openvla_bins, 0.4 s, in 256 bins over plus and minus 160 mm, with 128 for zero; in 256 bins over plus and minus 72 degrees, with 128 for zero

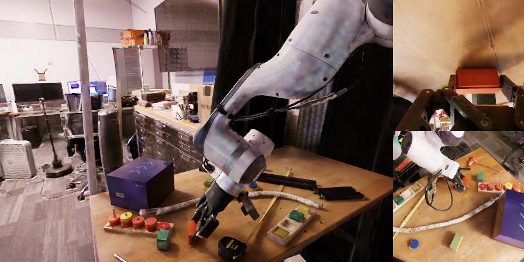R -11 294 647, -55 81 17, 6 25 -97, 64. Camera 469, -2 -97 -25

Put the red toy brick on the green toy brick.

130 79 126 128 147 125 154
